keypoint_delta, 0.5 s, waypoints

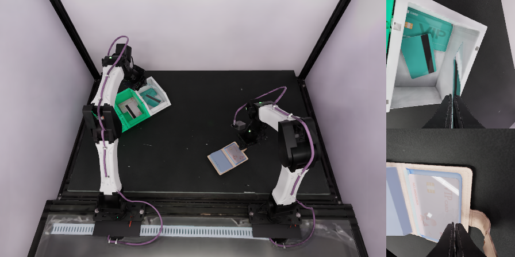R 198 922 446, -28 94 -18, 82 34 46, 0. L -246 808 730, 29 87 39, 50 -48 72, 1. Camera 956, -2 86 51, 100 2 0

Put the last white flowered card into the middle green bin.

R502512496500500501500500501 L517544519473522465476512470
